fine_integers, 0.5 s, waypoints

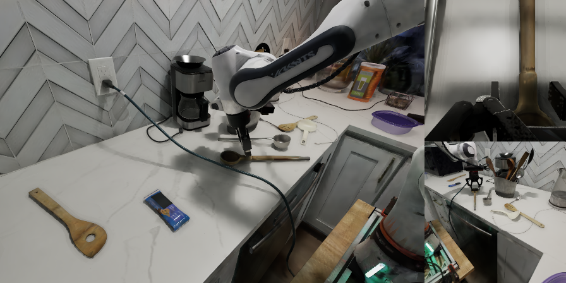R 465 122 47, -19 -28 -94, -83 55 0, 50. Camera 77 617 468, 64 -55 -54, -62 -78 6
46524,12172,4662,13428,-24930,2283,4997

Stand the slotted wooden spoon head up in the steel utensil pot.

43594,-6511,8563,18596,-21281,3671,3925
